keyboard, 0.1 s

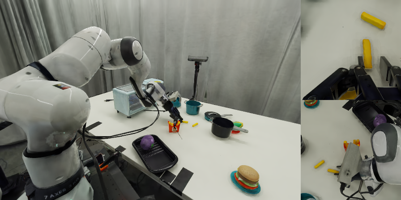R 210 495 850, 67 71 -24, -32 -2 -95, 31. Camera 513, 0 37 93, 100 1 0

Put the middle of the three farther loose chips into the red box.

> x31
